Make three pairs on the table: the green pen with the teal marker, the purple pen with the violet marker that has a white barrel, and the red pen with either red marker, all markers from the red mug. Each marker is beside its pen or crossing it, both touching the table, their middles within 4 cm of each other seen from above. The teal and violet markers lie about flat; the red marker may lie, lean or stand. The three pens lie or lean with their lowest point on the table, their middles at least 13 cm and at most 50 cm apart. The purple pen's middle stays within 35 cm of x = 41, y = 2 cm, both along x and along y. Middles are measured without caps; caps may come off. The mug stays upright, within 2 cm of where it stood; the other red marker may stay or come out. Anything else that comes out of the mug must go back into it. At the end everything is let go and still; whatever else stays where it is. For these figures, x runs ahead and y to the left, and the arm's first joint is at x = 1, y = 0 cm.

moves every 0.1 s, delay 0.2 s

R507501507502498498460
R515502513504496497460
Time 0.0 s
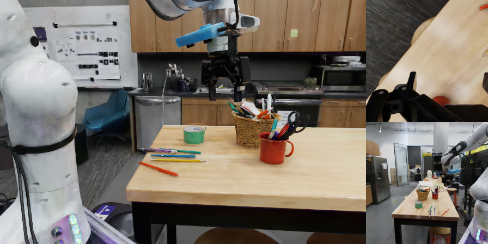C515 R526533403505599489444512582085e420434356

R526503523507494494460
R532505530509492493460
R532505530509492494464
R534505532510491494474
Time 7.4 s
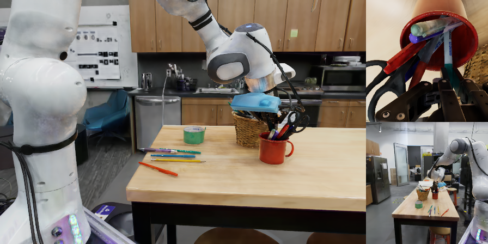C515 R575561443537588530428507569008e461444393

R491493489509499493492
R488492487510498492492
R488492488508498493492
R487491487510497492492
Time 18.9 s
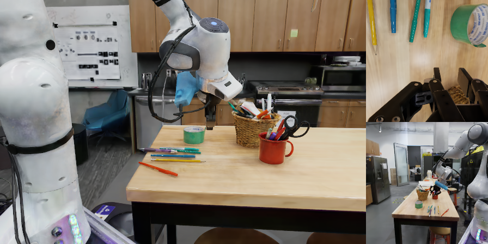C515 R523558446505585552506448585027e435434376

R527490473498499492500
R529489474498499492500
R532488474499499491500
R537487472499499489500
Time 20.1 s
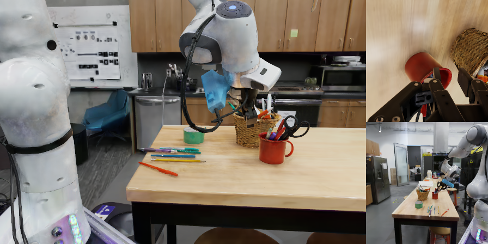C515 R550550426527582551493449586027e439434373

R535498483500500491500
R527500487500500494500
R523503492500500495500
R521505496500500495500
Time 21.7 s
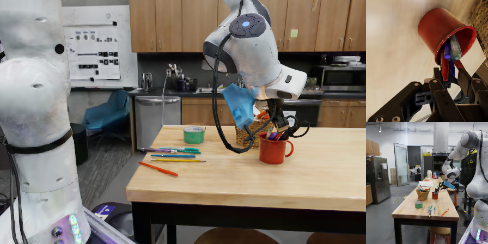C515 R569552419543575551485450586027e451437376

R502500500
hold
hold
hold
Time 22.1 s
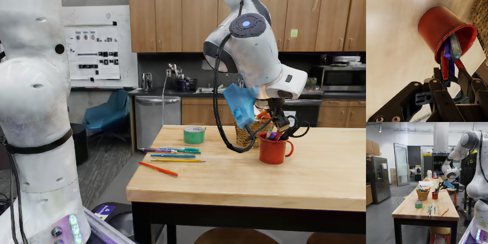C515 R569552419544575550485451586027e452437377

hold
hold
hold
hold
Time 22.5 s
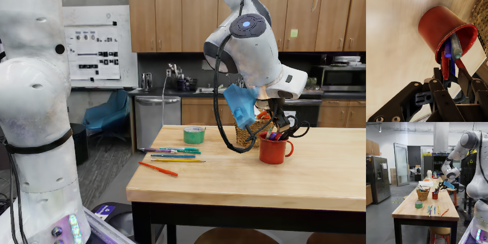C515 R570552419544575550485451586027e452437377

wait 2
R502501502503495497500
R504503502505491494500
R507507504507487492500
R509510504507486492500
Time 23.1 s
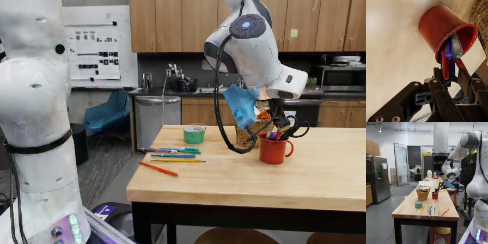C515 R570552420544573552481450585027e453437376

R509509503506489493500
R508508505504492496500
R507507507503495498500
R506505509502497499500
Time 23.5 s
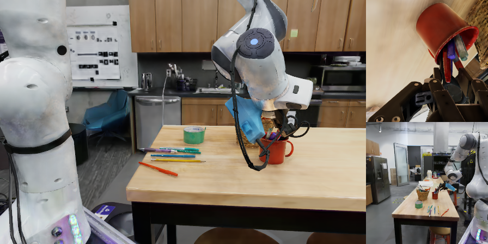C515 R572555420543567561468448579027e457438376

R505505509
R504506509
R502505509
R501503508
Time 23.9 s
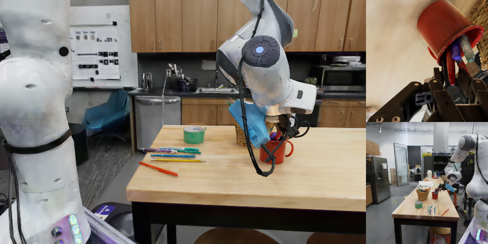C515 R574556421543566562466448578027e459440377

R500502506
R499500505
R498500504
R498500504
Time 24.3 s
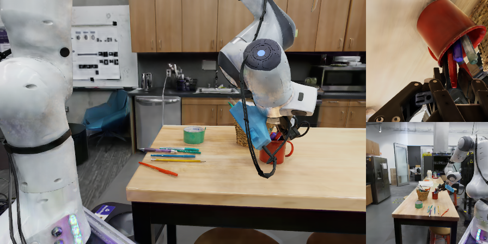C515 R574557422543566562466448578027e461440377

R498500504
R498500502
hold
hold
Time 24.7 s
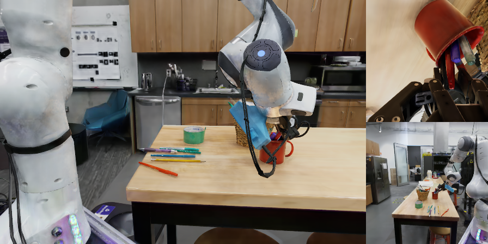C515 R574557423542565563465447578027e461440377

hold
hold
hold
hold
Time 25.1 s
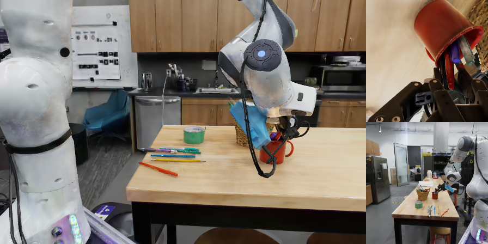C515 R574557423542565563465447577027e461440377

hold
R499500500500500500473
R499500500500500500473
R499500500500500500476
R499500500500500500486
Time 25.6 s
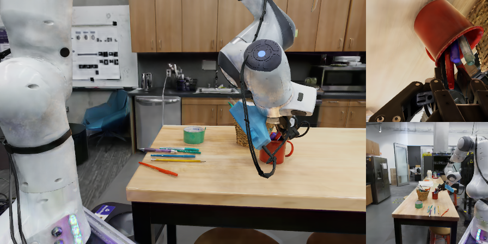C515 R574557423542565563465447577015e461440377

R499500500500500500488
R499500500500500500488
R499500500500500500488
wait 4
R503490496
R506480492
R511464486
R515450481
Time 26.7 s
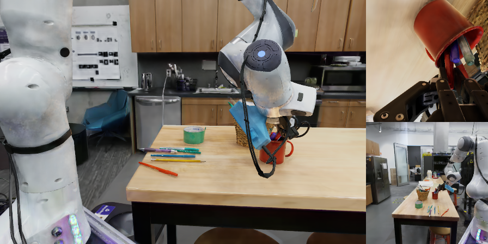C515 R574557423542565563465447577012e460440377

R516436480
R514428481
R508421486
R503417491
